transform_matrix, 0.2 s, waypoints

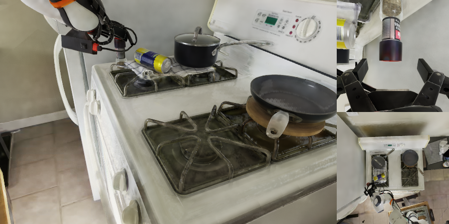R 576 426 125, 79 34 -51, -40 92 -1, 87. Camera 231 -373 338, 50 68 -53, 82 -58 3
matrix: -0.470 -0.396 0.789 0.576 -0.210 0.918 0.336 0.426 -0.857 -0.008 -0.515 0.125; gripper: 0.087

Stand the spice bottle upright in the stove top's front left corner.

matrix: -0.475 -0.397 0.785 0.531 -0.212 0.918 0.335 0.405 -0.854 -0.007 -0.520 0.179; gripper: 0.089
